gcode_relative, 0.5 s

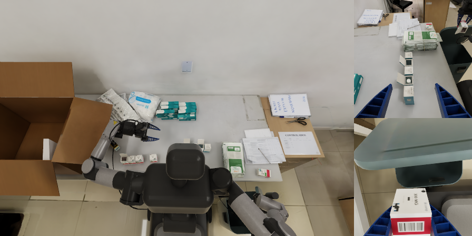R -58 -498 113, 9 -11 -99, -99 7 -10, 41. L 326 137 362, -5 -93 -38, -100 6 0, 59. Camera -138 -5 1429, 48 1 -88, 1 -100 -1

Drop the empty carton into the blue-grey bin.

T1 G91 G1 X-24.6 Y-6.4 Z-40.9 A-2.8 B1.7 C1.0 S37.1
T2 G91 G1 X0.0 Y0.0 Z0.0 A0.0 B0.0 C0.0 S59.6
